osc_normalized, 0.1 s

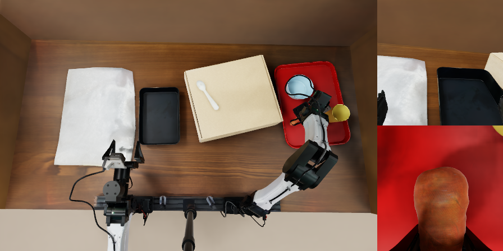R 400 -534 24, 21 -36 -91, -86 -51 0, 32. L 243 242 184, 100 -4 -8, -3 -99 12, 95. Camera 154 0 1056, 18 0 -98, 1 -100 0

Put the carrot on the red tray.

[0.000, 0.000, 0.000, 0.000, 0.000, 0.000, 0.75, 0.000, 0.000, 0.000, 0.000, 0.000, 0.000, -1.00]
